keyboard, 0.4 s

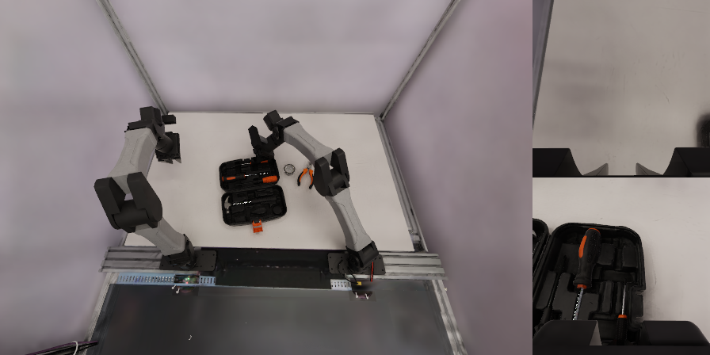R -37 802 543, -71 69 -14, -24 -4 97, 8. L -362 715 478, -5 92 39, 99 0 12, 30. Camera 843, 0 87 49, 100 0 0

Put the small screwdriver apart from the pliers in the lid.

R> f6 s1 k1 x5 L> x1
